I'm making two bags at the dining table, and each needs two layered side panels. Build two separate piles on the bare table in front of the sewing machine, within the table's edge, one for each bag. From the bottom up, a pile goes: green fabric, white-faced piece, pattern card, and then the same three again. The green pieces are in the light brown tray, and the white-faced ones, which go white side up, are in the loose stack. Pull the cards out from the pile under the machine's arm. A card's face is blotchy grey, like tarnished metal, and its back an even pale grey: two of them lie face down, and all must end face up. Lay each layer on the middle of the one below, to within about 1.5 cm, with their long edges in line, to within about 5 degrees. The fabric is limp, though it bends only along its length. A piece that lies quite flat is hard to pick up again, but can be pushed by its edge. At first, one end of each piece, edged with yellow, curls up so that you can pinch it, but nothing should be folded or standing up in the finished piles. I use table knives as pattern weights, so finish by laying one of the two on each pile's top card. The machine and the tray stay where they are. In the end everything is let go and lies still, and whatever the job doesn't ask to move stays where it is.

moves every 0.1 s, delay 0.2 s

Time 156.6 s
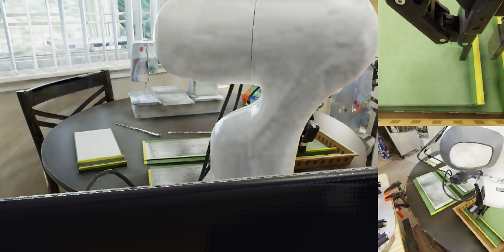C520 R582599474500600500480500598027e543448406

R503507505
R503506505
R503506505
R503506505500500500473
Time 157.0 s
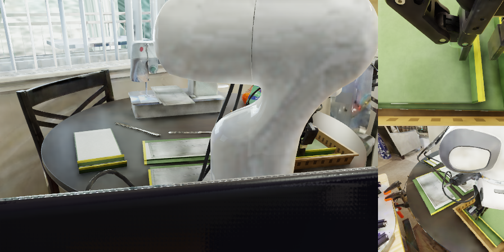C520 R582600474500600500480500598027e543449407

R502505505500500500473
R502503504500500500476
R501501502500500500486
hold
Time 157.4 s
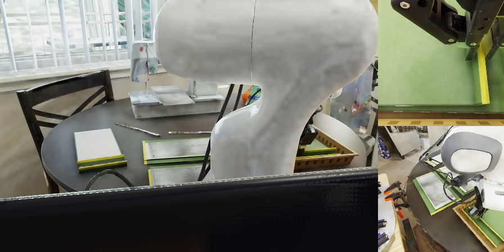C520 R583601475500600500480500598009e543450408

hold
hold
hold
hold
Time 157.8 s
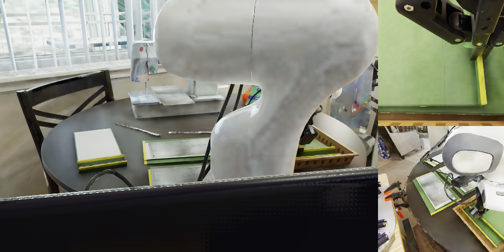C520 R583602475500600500480500598004e544451408

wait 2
R499477503
R498455507
R497432509
R495415507
R495407503
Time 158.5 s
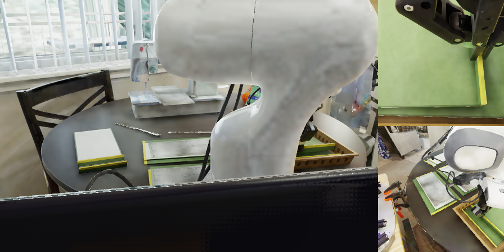C520 R583598478500600501480499598004e543449406

R494407499497501499496
R494410496497501499496
R494413495496502499496
R496415493496502499496
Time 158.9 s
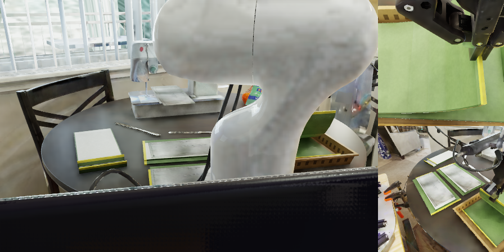C520 R583573483499600503478497598004e539440396

R497416491496502498496
R499416487497501498496
R499416484497500498496
R496417481497494498496
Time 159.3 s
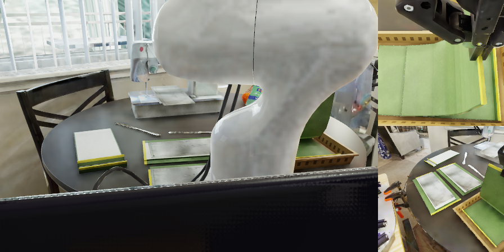C520 R582549485498600503478497597004e535433385

R492418479497488498496
R480438475497483498496
R470457472497481498496
R465475471497482498496
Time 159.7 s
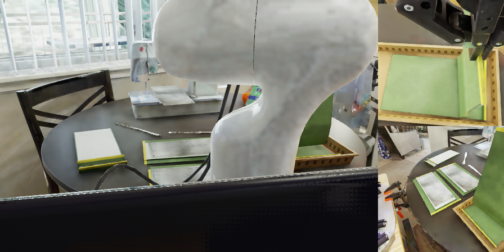C520 R580525483498600502471497596004e533430375

R460489468497482498496
R457497466497483497496
R455500463498483497496
R465500467498487497496
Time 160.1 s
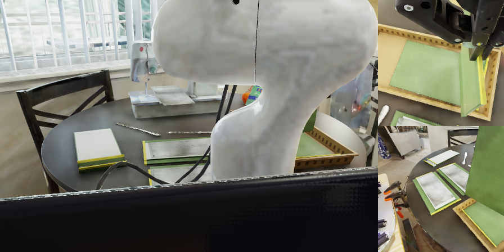C520 R570517479498600502454497589004e530428367

R466499466499487498496
R466499466499486498496
R462499465499484498496
R469499470500487497496
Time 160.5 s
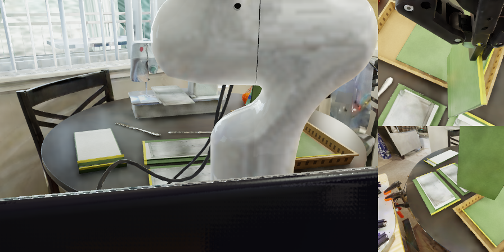C520 R558517473498600500441498581004e527427359

R467499469500487497496
R466499468500486497496
R462500467500485497496
R469500471500488497496
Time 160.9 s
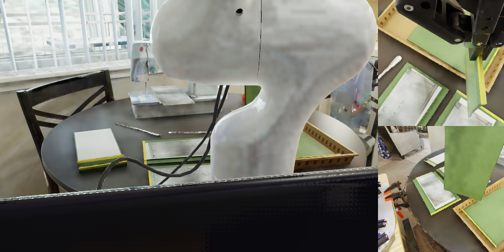C520 R547517468498600500430499572004e525426352

R468500471500487498496
R467500470500486498496
R463501468500484498496
R470500472500488498496
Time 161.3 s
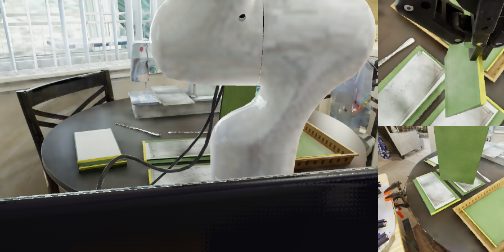C520 R536517463499600500421499562004e524427345

R468500471500487499496
R466500470500486499496
R461500468500485500496
R468500471500488500496
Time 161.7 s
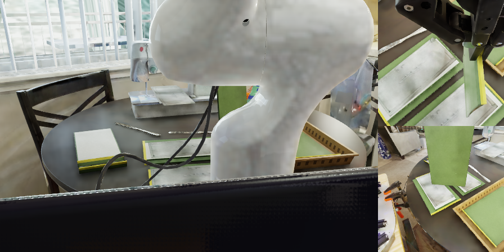C520 R525518458500600500413500550004e523427339

R467500470500488500496
R466500470500487500496
R461501468499485500496
R469501472499488500496
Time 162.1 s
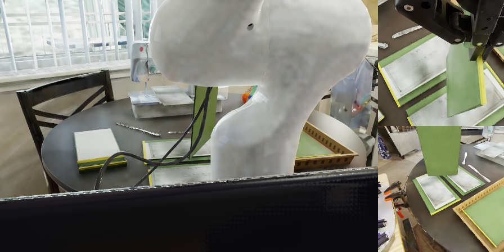C520 R514518453500600501407500537004e524428334

R468501471499487500496
R467501471499487500496
R463501469499485500496
R470500473499488500496
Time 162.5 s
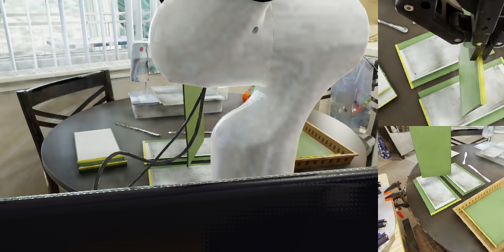C520 R503518447500600500403500524004e525429331

R470500472500488500496
R469500472500487500496
R466501471500485500496
R471501474500488499496
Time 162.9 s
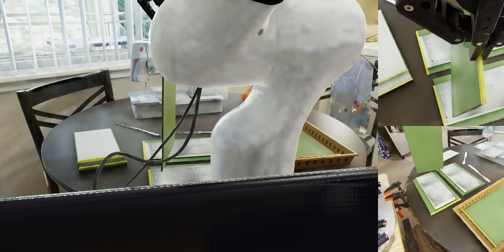C520 R492519442500600500401500510004e526430329

R475501476500489499496
R480501479499491499496
R483500481499492500496
R486500483499493500496
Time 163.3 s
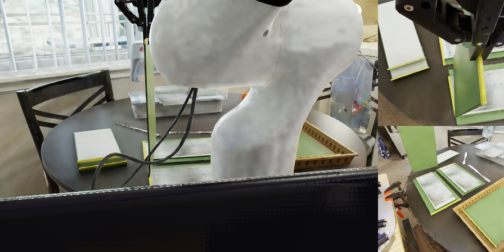C520 R481519437500600500400500497004e527431327

R488500484499494500496
R491500486500495500496
R493500487500496500496
R494499488500496500496
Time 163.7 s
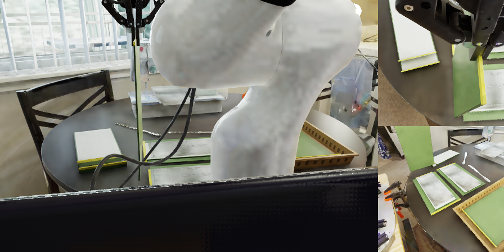C520 R476520434500600500401500490004e528431327

R494499489500496500496
R494499489500497500496
R495499490
R498499492
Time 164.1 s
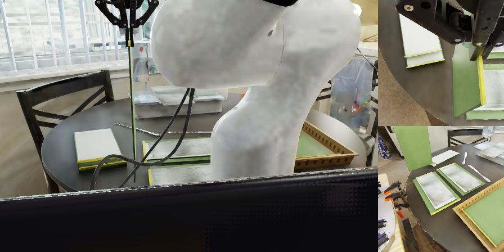C520 R473520432500600500401500486004e528431327

R500499493
R501499494
R502499494
R502499494
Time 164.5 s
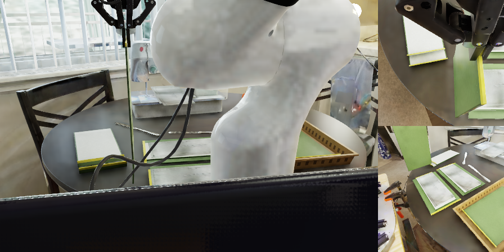C520 R472520431500600500401500485004e528431327

R502499495
R502499495
R503499496
R503499497
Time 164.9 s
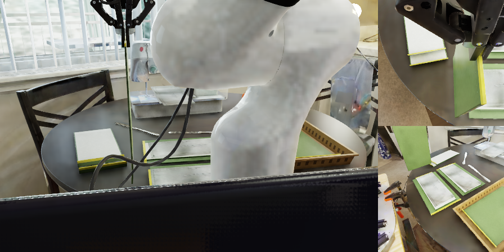C520 R472520431500600500401500484004e528431327

R502499498
hold
hold
hold
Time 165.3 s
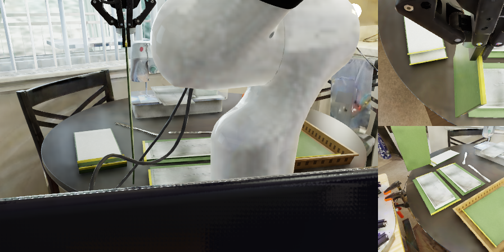C520 R472520430500600500401500484004e529431325

hold
hold
R500508501
R500515501
